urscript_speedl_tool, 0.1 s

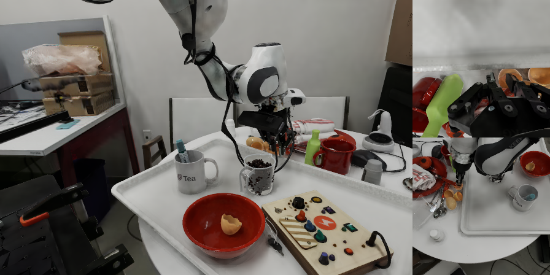R 211 362 707, 16 98 13, -67 1 74, 24. Camera 396, -3 39 92, 100 7 0

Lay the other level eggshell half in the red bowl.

speedl(in_tool([0.017, -0.001, 0.005, 0.00, 0.00, 0.00]), a=5)
rq_move(183)
